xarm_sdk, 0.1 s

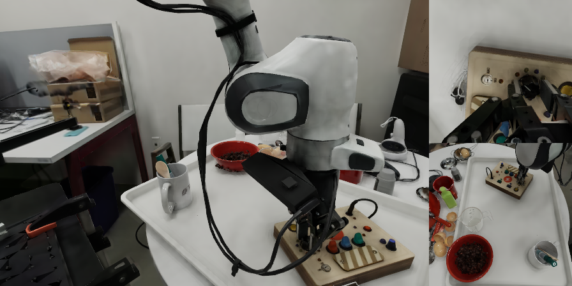R 501 -205 53, 1 -1 -100, 32 95 -1, 24. Camera 161 -367 399, 58 71 -38, 75 -65 -7
arm.set_servo_cartesian([501.2, -205.0, 53.1, -179.5, 0.9, 161.4])
arm.set_gripper_position(250)

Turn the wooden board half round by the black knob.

arm.set_servo_cartesian([484.9, -214.5, 61.2, -179.7, 0.3, 176.9])
arm.set_gripper_position(2)
